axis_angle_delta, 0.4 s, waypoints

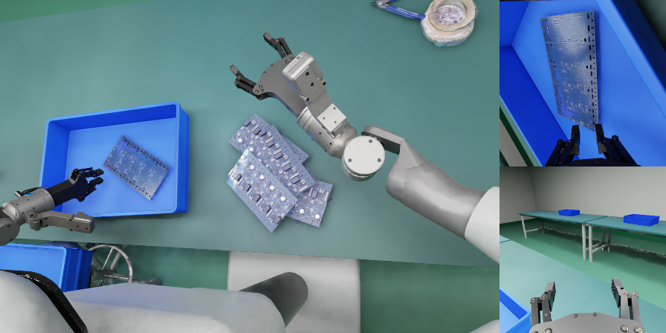R 465 -43 316, 71 69 8, 70 -72 1, 71. L 301 432 67, 54 -31 -78, -68 39 -62, 21. Camera 151 -199 852, 21 26 -94, 5 -96 -26

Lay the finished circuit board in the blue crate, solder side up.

right gripper: 7.2
left position: -0.9 0.5 9.8; rotation: 0.61 0.79 0.00 0.5; gripper: 2.2
